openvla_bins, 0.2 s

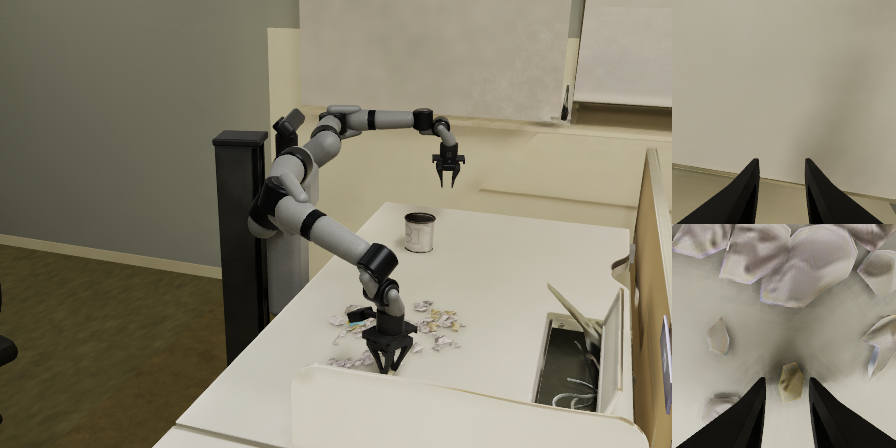R 110 299 1532, 0 94 34, 75 -22 62, 27. L 358 -128 2372, 0 94 34, -99 -4 11, 28. Base. Camera 823, 0 -94 -34

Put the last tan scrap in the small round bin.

127 129 128 128 128 128 63 128 128 128 128 128 128 80 128 128 128
